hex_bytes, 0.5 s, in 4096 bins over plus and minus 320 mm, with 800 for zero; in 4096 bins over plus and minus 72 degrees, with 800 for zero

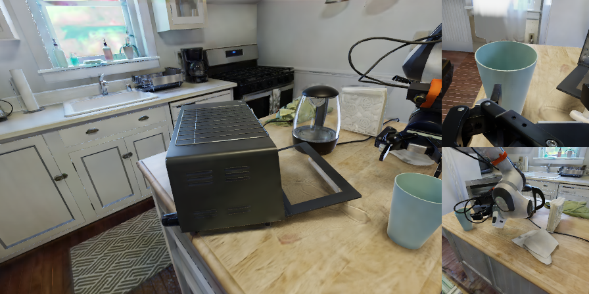R 370 268 379, -72 28 -63, -66 -3 75, 88. Camera 389, -3 45 89, 100 8 0

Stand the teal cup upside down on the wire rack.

7A67C381A8368307F5001
